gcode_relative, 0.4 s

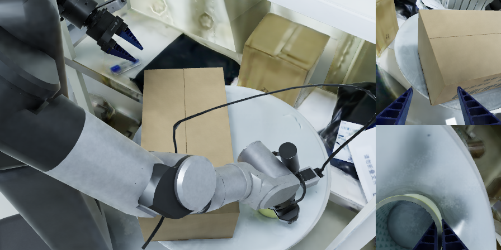R 484 -237 31, 40 5 -91, 10 -100 -1, 8. L 245 267 219, 66 -54 -52, -54 -83 16, 60. Camera 111 -539 958, 20 56 -80, 94 -34 0

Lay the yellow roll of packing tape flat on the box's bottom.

T1 G91 G1 X1.0 Y-0.7 Z24.4 A0.0 B-0.1 C0.0 S0.0
T2 G91 G1 X0.0 Y0.0 Z0.0 A0.0 B0.0 C0.0 S60.5
